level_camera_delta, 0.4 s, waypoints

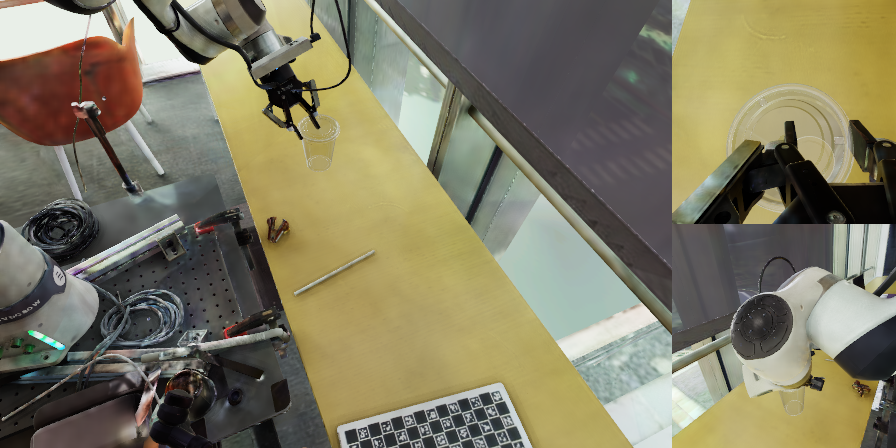R -65 632 739, 50 74 -45, -82 24 -52, 45. Camera 756, 0 80 60, 100 0 0

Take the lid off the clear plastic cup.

R486511492487501521459
